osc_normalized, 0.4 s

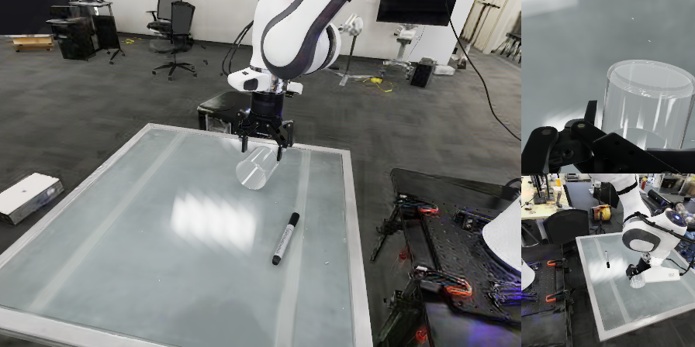R 551 -137 60, 2 12 -99, -99 15 0, 88. Camera 447 468 458, 14 -79 -59, -98 -21 5

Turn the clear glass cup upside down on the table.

[-0.011, -0.103, -0.028, 0.528, -0.068, -0.003, -1.00]
